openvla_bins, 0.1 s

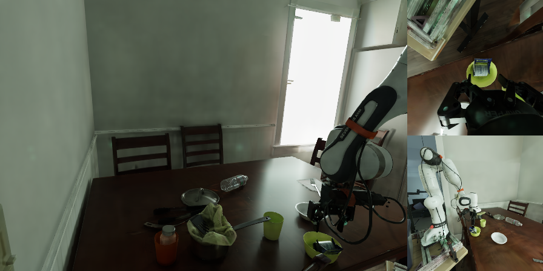R 416 318 754, -3 98 20, -100 -2 -4, 75. Camera 575, 4 -97 -23

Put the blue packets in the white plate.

128 128 128 128 128 128 226
